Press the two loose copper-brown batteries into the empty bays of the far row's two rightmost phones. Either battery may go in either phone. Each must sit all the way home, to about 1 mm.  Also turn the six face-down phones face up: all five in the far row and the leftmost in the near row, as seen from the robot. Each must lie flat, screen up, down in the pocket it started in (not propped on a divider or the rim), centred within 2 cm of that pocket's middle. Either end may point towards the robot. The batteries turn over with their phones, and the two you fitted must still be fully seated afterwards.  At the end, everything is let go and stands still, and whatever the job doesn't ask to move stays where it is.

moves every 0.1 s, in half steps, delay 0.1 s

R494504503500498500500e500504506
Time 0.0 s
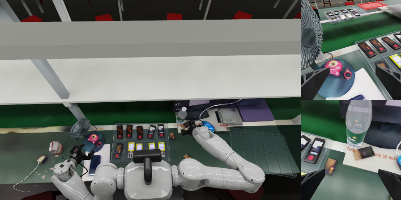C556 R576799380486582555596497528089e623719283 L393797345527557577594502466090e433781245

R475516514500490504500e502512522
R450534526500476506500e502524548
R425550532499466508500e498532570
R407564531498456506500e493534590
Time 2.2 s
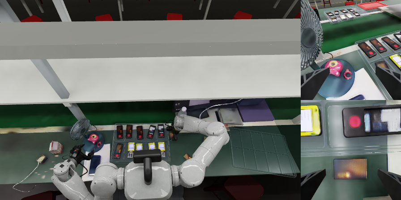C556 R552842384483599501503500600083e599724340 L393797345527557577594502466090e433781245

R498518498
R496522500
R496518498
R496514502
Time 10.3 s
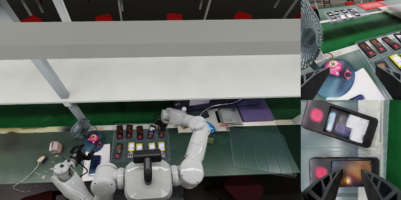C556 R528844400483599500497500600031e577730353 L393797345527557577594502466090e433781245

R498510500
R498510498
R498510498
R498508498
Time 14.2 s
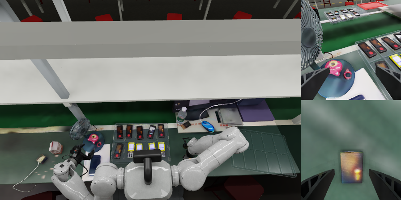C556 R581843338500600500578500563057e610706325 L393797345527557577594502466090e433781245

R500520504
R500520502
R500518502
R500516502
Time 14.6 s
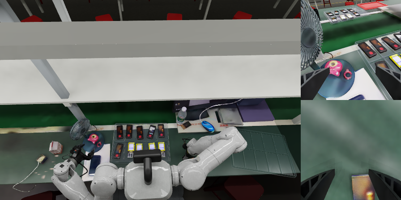C556 R581846338500600500578500563057e610709326 L393797345527557577594502466090e433781245

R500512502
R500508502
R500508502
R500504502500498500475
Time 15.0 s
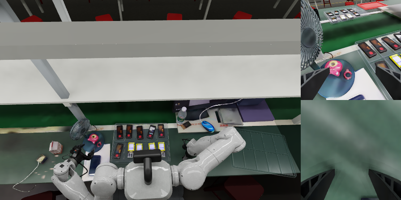C556 R581848338500600500578500563057e609711327 L393797345527557577594502466090e433781245

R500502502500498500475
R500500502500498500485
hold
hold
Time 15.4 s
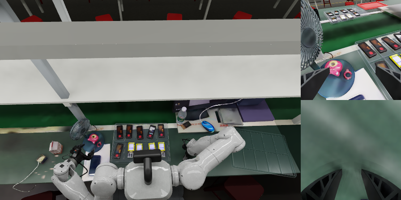C556 R581849338500600500577500563033e609711327 L393797345527557577594502466090e433781245

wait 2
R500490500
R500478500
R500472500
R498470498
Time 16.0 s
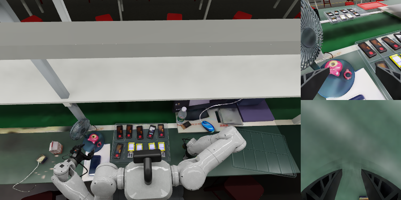C556 R581845339500600500577500564033e609708326 L393797345527557577594502466090e433781245

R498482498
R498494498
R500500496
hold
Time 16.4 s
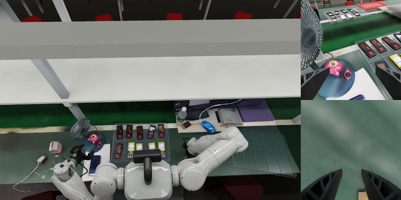C556 R581843339500600500577500564033e609705325 L393797345527557577594502466090e433781245

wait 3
R507502493e498496504
R526506476498502502500e487484515
R553506460e472470528
R582498455e461462533
R596486458498500496500e457458533
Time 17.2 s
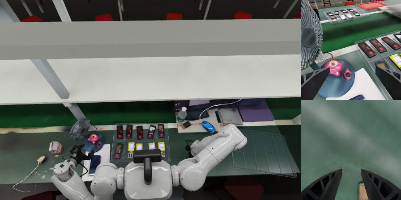C556 R589844332498600500578502563033e605701328 L393797345527557577594502466090e433781245

R593476468500502494500e462462527
R568478481e473474516
R533488493e487488507
R510496503
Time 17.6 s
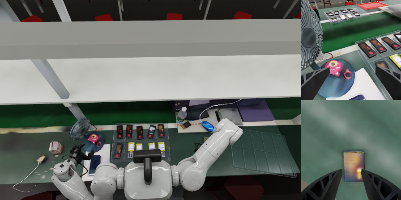C556 R602840327500600499579500562033e600696332 L393797345527557577594502466090e433781245

R502500504
R502500504
R502500504
hold
hold
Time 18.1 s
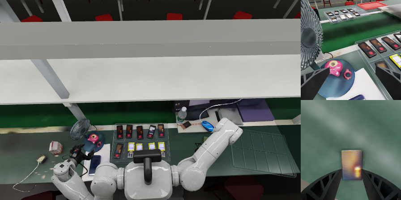C556 R602840327500600500579500562033e600696333 L393797345527557577594502466090e433781245

R500512502500498500524
R500522502500498500524
R500518500500500500514
R500518500
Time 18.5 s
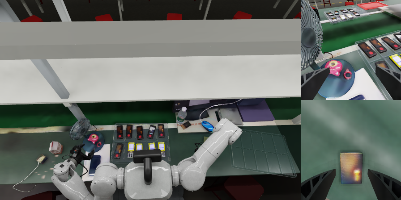C556 R602843328500600500578500562055e601699333 L393797345527557577594502466090e433781245

R500520500
R500520498
R500518498
R500518498
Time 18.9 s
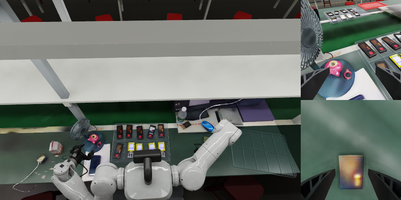C556 R602846328500600500578500562055e602702333 L393797345527557577594502466090e433781245

R500512498
R502508498
R502508498
R500506498500498500477
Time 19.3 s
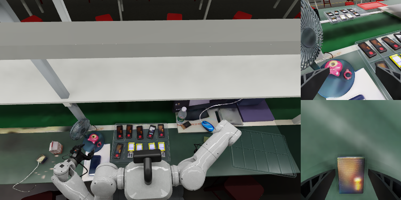C556 R602848328500600500578500562055e602704333 L393797345527557577594502466090e433781245

R500502498500498500477
R500500498500500500486
R500500498500500500490
R500500498500500500490
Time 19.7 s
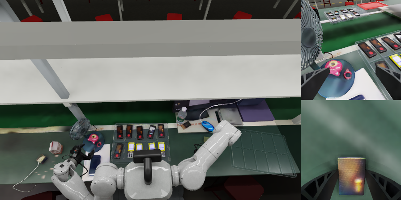C556 R602849328500600500578500563043e602704333 L393797345527557577594502466090e433781245

R500500498500500500490
R500490500
R500478500
R500470502
R500470500
R500482500
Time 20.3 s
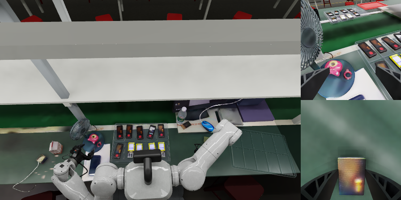C556 R602844328500600500578500563043e601701333 L393797345527557577594502466090e433781245

R500494500
hold
hold
R493498509500504500490e498498500
R477498532504510498490e500498500
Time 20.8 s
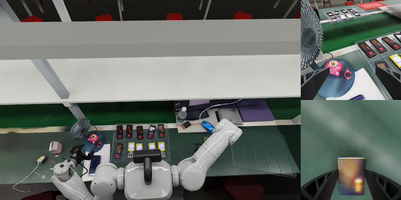C556 R602843328500600500579500562043e601699333 L393797345527557577594502466090e433781245

R451498560506516497490e500500500
R428492576506522498490e500500500
R407482577504526500490e500500500
R402474568502524502490e500500500
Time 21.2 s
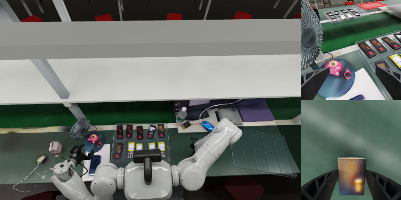C556 R590841341504600502588495548043e601699333 L393797345527557577594502466090e433781245

R401468554498518506490e500500498
R417470537497514508490e502498498
R446478524500508506490e502500498
R477490508e500500498
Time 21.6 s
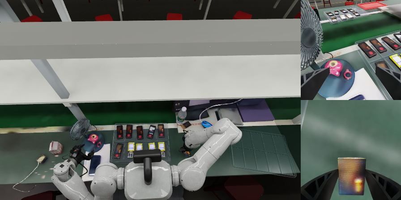C556 R574836349500600500592500538043e600698333 L393797345527557577594502466090e433781245

R494498502
hold
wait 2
R500500504e498502502
R499502516502498498490e495504508
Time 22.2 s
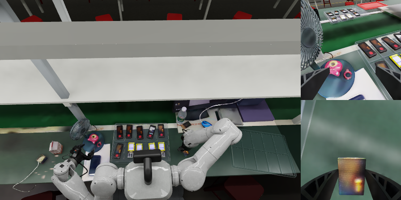C556 R573835349500600501592500538043e600699333 L393797345527557577594502466090e433781245

R495504534504496494490e491508513
R490504551509494493490e486512519
R482502569513494493490e484516523
R475502580515494491490e480520526
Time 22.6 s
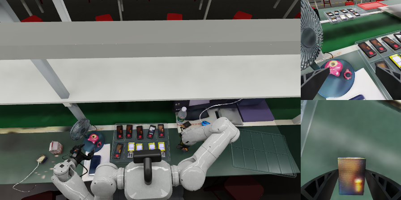C556 R572836359504600506591493541043e598701337 L393797345527557577594502466090e433781245

R462502591517494491490e475526532
R448502596519494494490e473532534
R434500601520494496490e469538534
R420496600520496498490e467542535
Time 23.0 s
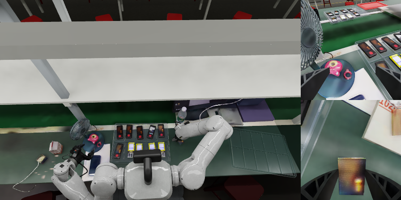C556 R562836378509598520589483542043e593707343 L393797345527557577594502466090e433781245

R408492599520500500490e465548533
R398490592518504503490e463554531
R391490583516508505490e461560529
R386488573515510507490e460564525
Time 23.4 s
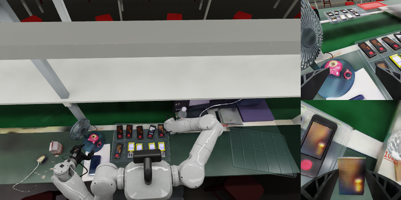C556 R544834397510594532590478537043e586718349 L393797345527557577594502466090e433781245

R387486561511514511490e460566521
R394488547507518513490e461568515
R403490538503522514490e461570509
R412494525497526516490e461572505
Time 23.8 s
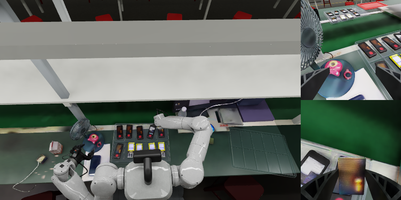C556 R523831407507593537596483524043e578731352 L393797345527557577594502466090e433781245

R426496516493528515490e462572499
R439504505489530515490e464570493
R452512494485530513490e465566489
R463516485483530513490e467562487
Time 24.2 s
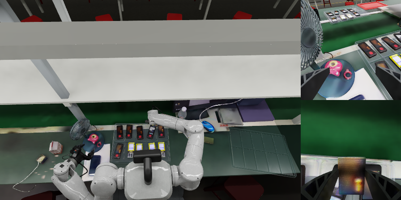C556 R511832409506596529600492504043e571745351 L393797345527557577594502466090e433781245

R472520478479528512490e471558484
R482524472477528510490e473554482
R487528469477526510490e476550480
R491528467479522508490e480542480
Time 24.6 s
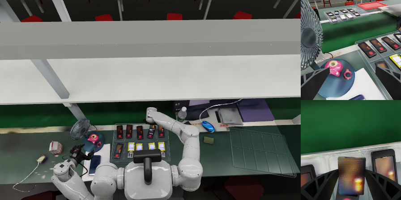C556 R507836404503599513599499485043e566755348 L393797345527557577594502466090e433781245

R495526467479518506490e483534483
R496520472484514505490e485528487
R498516478488510505490e489520489
R497510486492506503490e493512493
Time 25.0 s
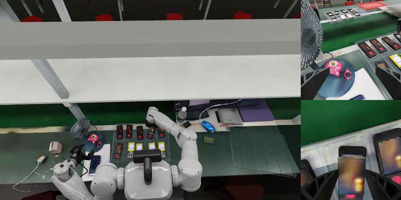C556 R507840398501600502597500475043e563761345 L393797345527557577594502466090e433781245

R498504494e494504498
R496502498
hold
hold
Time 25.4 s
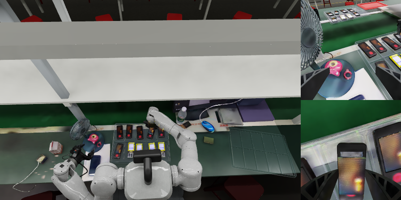C556 R507841398500600500596500474043e562762345 L393797345527557577594502466090e433781245

hold
R500508500
R500512500
R502514500
R502512498e503486510
R502512498e503482512
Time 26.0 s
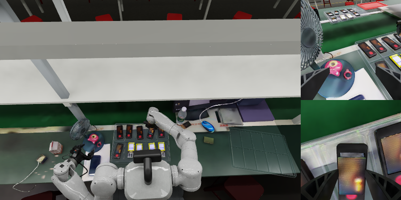C556 R506843397499600499596501474043e562762345 L393797345527557577594502466090e433781245

R508508505
R506506504
R504508502
R500508500
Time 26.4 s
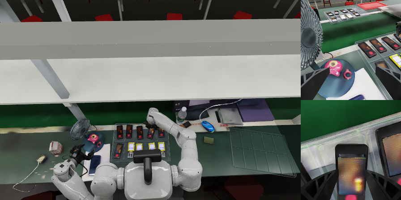C556 R507844398500600500596500473043e562760346 L393797345527557577594502466090e433781245

R500506500e501486508
R500506498e503482510
R504504500500500498514
R504502500500500498510
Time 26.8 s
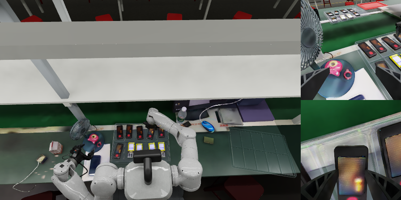C556 R507845397500600500597500474045e562758347 L393797345527557577594502466090e433781245

R502500502500500500506
hold
hold
hold
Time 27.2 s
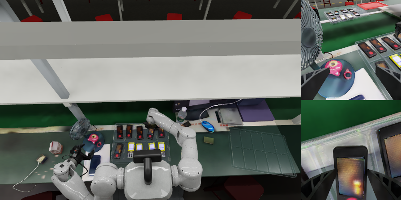C556 R507845398500600500597500474052e562758347 L393797345527557577594502466090e433781245

R500488500
R500476500
R502480502
R502492504
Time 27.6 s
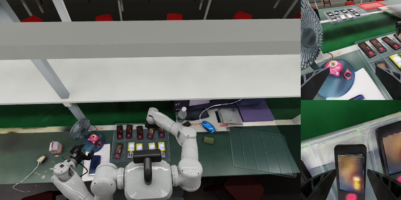C556 R507843397500600500597500474052e563758347 L393797345527557577594502466090e433781245

hold
hold
R500498500502500500468
R500498500502500500468
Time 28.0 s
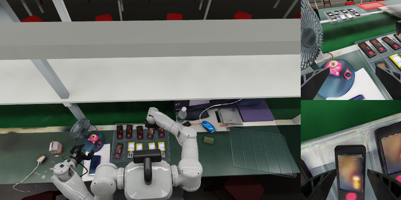C556 R507842398500600500597500474041e563757348 L393797345527557577594502466090e433781245

R502500500500500500480
hold
hold
hold
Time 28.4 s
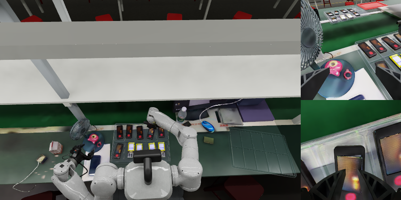C556 R507842398500600500597500474021e563757347 L393797345527557577594502466090e433781245

hold
R496506498
R494512496
R496514496
R500514498
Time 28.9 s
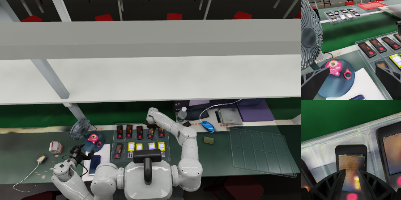C556 R506844397500600500597500474021e563757348 L393797345527557577594502466090e433781245

R502512498e498490506
R500510498e497488508
R506508500
R504506504
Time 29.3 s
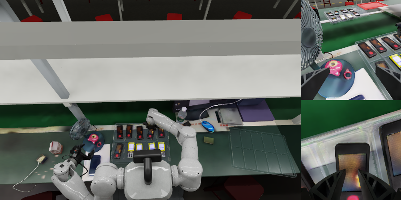C556 R506845397499600500597500474021e563757348 L393797345527557577594502466090e433781245

R504494502500502498519
R504484500500500498519
R502474500500500500534
R502470502502500500524e513474511
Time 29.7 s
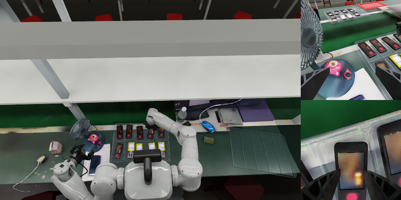C556 R506843397500600499597500474048e563755349 L393797345527557577594502466090e433781245

R502480504502500500513e509476511
R506494504
R504500500
hold
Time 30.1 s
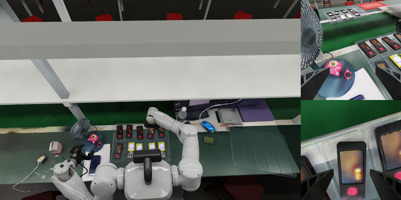C556 R506841397500600500597500474061e565753349 L393797345527557577594502466090e433781245

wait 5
R494504496500496502500e500506496
R476510480501484510500e507524487
R451512460504470520500e519546469
R438508449508462527500e528560454
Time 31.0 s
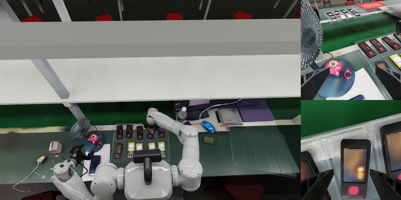C556 R502842394494600502599507486061e567758346 L393797345527557577594502466090e433781245

R440496449513458531500e535566443
R453482456517460532500e539566435
R475474466520466526500e540558431
R494470477520474520500e533548435
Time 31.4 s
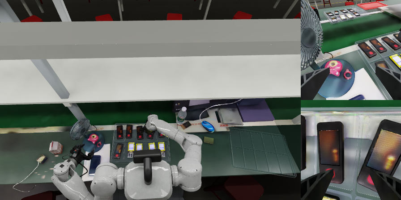C556 R493839386473596510595525517061e573769335 L393797345527557577594502466090e433781245

R507472487517482511500e529536446
R509482493511490507500e517520465
R502492496504496504500e507508485
hold
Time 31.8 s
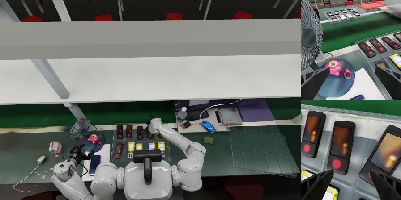C556 R494835384466593515592529527061e577774327 L393797345527557577594502466090e433781245

hold
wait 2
R496502498e496504498
R487504491504496500500e491512489
R471504482508494503500e484524477
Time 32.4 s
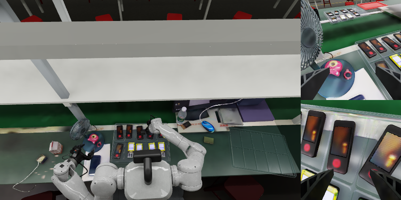C556 R494836384467593516592528528061e577776325 L393797345527557577594502466090e433781245

R456504470510492505500e477534464
R449502466514492505500e470540453
R447498464515492507500e467544443
R449494464515494507500e463544435
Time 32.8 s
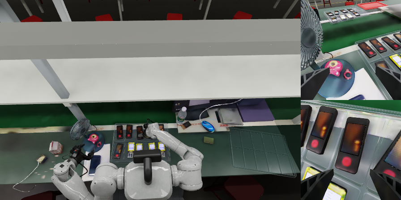C556 R486837378464590523589527536061e572783317 L393797345527557577594502466090e433781245

R457490466515500507500e460542428
R464486469513502507500e460536422
R478486474514506505500e462530423
R490484481512510503500e464524425
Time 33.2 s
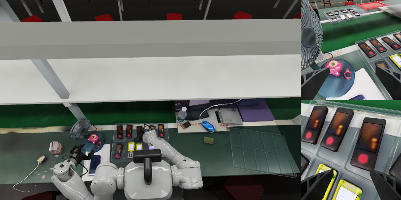C556 R480835373462586535589524538061e564790303 L393797345527557577594502466090e433781245

R499486484510510503500e468516431
R505488488508510501500e473512442
R509494491504508500500e478506456
R504494494e486504475
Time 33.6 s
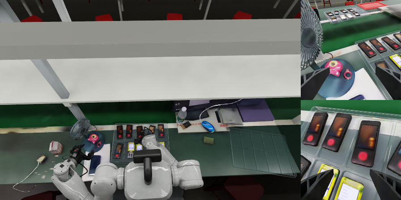C556 R481833371465584542592522533061e559793292 L393797345527557577594502466090e433781245

Re493502489
hold
hold
hold
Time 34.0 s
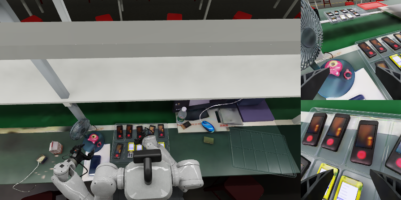C556 R482833371465584542592522533061e558793289 L393797345527557577594502466090e432780244

hold
L502500504e498498498
L505498512500498502500e491492491
L512496525498498504500e481482482
L523498532496500506500e470474475
L533506535494500505500e464466471
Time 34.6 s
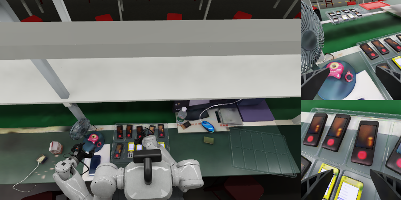C556 R482833371465584542592522533061e558793289 L394796350523558578595503469090e429777241

L546516530490500503500e461460467
L555528521486500503500e458456468
L561538509482500503500e460454471
L564544497480500502500e462454475
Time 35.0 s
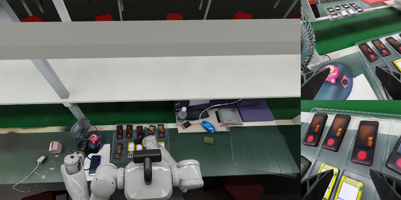C556 R482833371465583542592522533061e558793289 L403801356520565573596503471090e422770236

L563546487480502500500e464456479
L558544479480502500500e469462483
L544536478484502501500e477470488
L529520484490502501500e487480493
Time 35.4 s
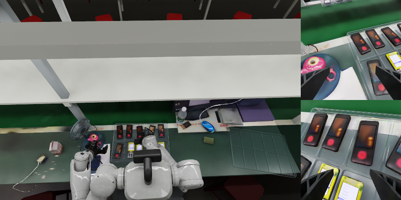C556 R482833371465583542592522533061e558793289 L414809353519574565596500471090e417763233

L513510491e494490496
L506502497
hold
hold
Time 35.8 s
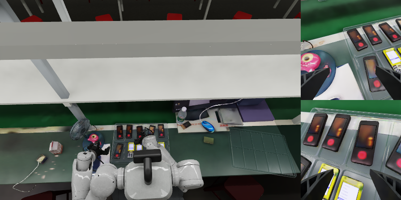C556 R482833371465583542592522533061e559793289 L415810352519575563596500471090e415762232

hold
R493498491506494500519 L510506503496500502474
R485496485512488503519 L516512503492498501474
R484498479514486505511e566488526 L519512508490500503484
R486498479516486505500e570484532 L517514509490500503500
